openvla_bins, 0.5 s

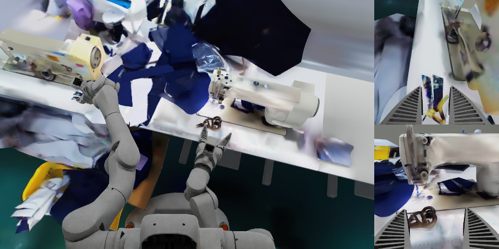R 133 30 1309, 31 -59 75, 94 32 -14, 103. L -510 -142 1444, -58 2 81, 30 -92 24, 52. Camera 1289, 1 -44 -90

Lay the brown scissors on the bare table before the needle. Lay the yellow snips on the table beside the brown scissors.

128 128 128 128 128 128 222 154 131 122 130 128 153 101
